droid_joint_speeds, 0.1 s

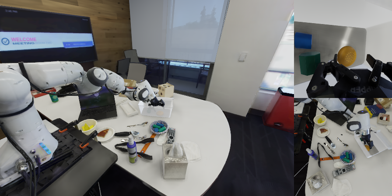R joints 3 95 -36 -42 23 152 149, 807 -227 39, 32 -36 -88, 30 -84 45, 86. Camera -55 -627 654, 75 47 -46, 52 -85 -2

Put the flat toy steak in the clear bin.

[0.01, -0.02, 0.01, -0.04, -0.01, 0.02, -0.01, 0.02]
